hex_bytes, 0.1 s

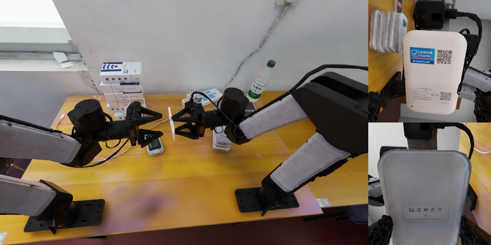R -5 383 293, -98 4 -21, 5 100 -5, 63. L -59 386 290, 97 6 22, 4 -100 8, 84. Camera 553, 4 78 62, 100 -6 0

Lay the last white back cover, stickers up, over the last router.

7F98028028047F980366A8008008007FD80580419F
